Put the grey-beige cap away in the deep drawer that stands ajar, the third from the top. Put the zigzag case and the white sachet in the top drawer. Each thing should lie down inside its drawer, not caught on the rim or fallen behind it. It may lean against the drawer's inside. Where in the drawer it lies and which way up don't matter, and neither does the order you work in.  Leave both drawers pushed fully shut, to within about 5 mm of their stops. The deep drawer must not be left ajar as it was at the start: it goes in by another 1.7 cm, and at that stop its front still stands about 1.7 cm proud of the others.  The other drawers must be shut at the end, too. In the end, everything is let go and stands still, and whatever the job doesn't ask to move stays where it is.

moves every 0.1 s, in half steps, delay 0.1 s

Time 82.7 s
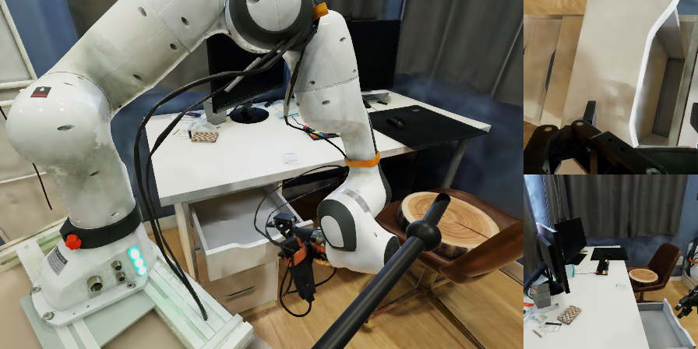C532 R505651403439553559461415535088e496508376

R457392558439512443500
R460392555442512441500
R463394552444514442500
R465398553444514440500
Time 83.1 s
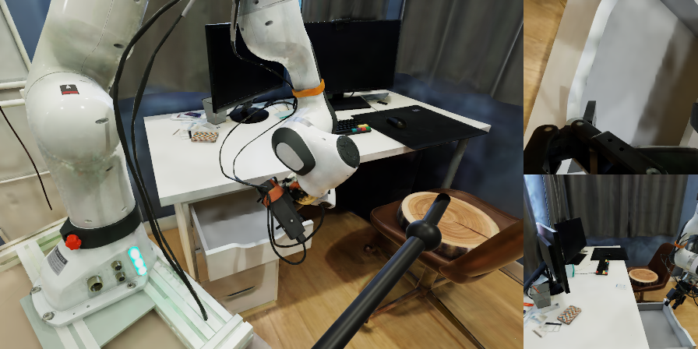C532 R502639414458583538439444556088e471483385

R462406551446512441500
R461414553449510440500
R446422573463516448500
R435428590477524456500
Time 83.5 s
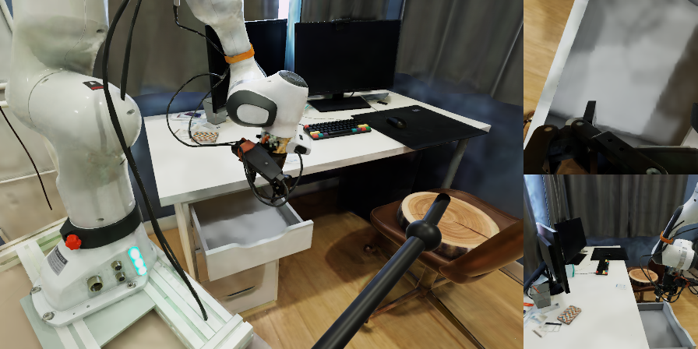C532 R497628423483598511428480567088e451471384

R413444616492532466500
R394458638506536474500
R376472650513538479500
R372484648517538485500
